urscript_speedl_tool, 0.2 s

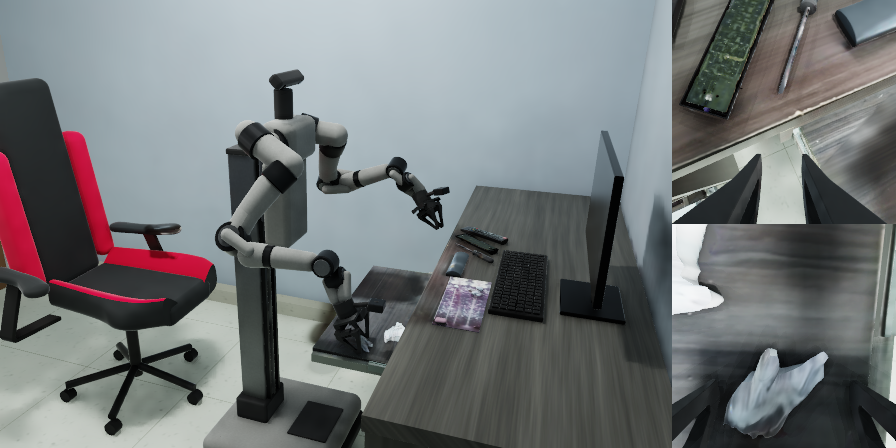R 70 863 1415, 41 90 -14, -29 -1 -96, 82. L 357 712 1936, 49 73 -48, -70 0 -72, 25. Base. Camera 877, 0 34 94, 100 0 0

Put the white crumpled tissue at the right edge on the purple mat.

speedl(in_tool([0.001, -0.010, 0.002, 0.04, 0.01, -0.03]), a=5) # right
rq_move(144) # right
speedl(in_tool([0.000, 0.000, 0.000, 0.00, 0.00, 0.00]), a=5) # left
rq_move(180) # left
set_base([0.000, 0.000, 0.00])
